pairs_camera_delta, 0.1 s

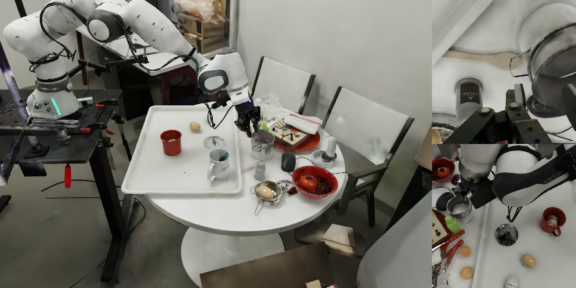R 153 -44 1253, 34 83 45, 69 -54 48, 37. Camera 828, 0 -81 -59

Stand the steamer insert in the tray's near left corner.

position x=+12 y=+21 z=+11 rotation rx=-0.3 ry=+0.5 rz=-1.1 grip=-1
